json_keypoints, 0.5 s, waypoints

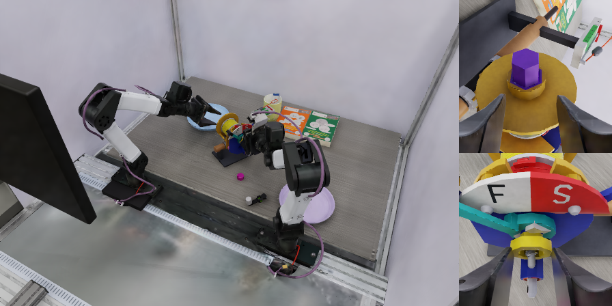R 274 -27 145, 49 84 -25, 87 -50 0, 32. L 331 137 164, 75 -43 -50, 44 -25 86, 39. Camera -623 -412 1006, 65 33 -69, 45 -89 0
{"right": {"points": [216.1, -127.9, 175.2, 251.8, -14.4, 144.8, 297.0, -40.6, 145.0]}, "left": {"points": [240.8, 188.2, 224.9, 343.8, 129.3, 190.0, 317.6, 144.0, 138.6]}}

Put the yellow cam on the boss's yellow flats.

{"right": {"points": [219.2, -124.6, 174.9, 268.6, -19.1, 144.5, 285.9, -29.1, 144.6]}, "left": {"points": [240.9, 188.1, 225.1, 343.8, 129.2, 190.0, 317.6, 144.1, 138.8]}}
